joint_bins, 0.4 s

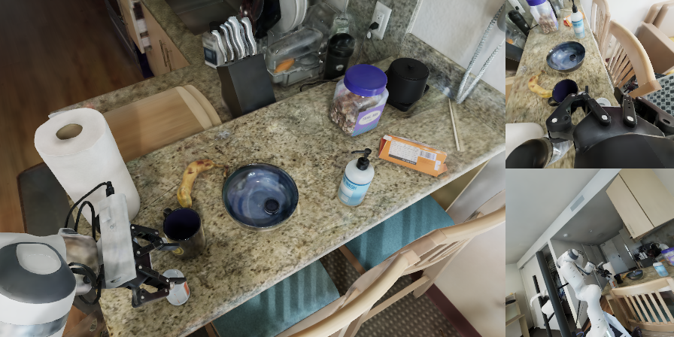R joints 18 -21 24 -141 -39 105 -51, 388 127 145, 32 -66 -68, -94 -32 -13, 62. Camera 127 -25 788, 61 2 -79, 3 -100 0

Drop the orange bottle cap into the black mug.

114 132 103 132 140 148 121 177
